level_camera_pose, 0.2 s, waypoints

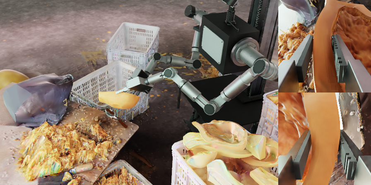R -45 1165 1623, -49 57 -66, 51 80 32, 25. L -110 1078 1574, -86 50 15, 45 59 67, 20. Camera 1583, 0 56 83, 100 0 0
R489791656451557434551580532025 L472770644414550515545559567020

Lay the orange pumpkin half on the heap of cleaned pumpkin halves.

R489791656451557434551580531046 L472770644415550515546558567000
